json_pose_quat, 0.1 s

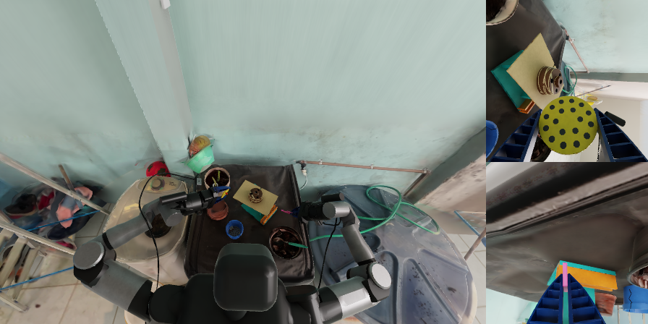R 456 -293 76, 33 47 -82, -90 41 -13, 5. L 453 64 268, 54 -76 -36, 14 -34 93, 61. Camera -51 -15 1063, 67 0 -75, 2 -100 1
{"right": {"position": [0.456, -0.293, 0.076], "rotation": [0.281, -0.533, 0.791, 0.108], "gripper": 0.005}, "left": {"position": [0.453, 0.064, 0.268], "rotation": [0.531, 0.796, 0.217, 0.194], "gripper": 0.061}}

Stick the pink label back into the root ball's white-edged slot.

{"right": {"position": [0.457, -0.293, 0.085], "rotation": [0.308, -0.585, 0.745, 0.088], "gripper": 0.000}, "left": {"gripper": 0.020}}
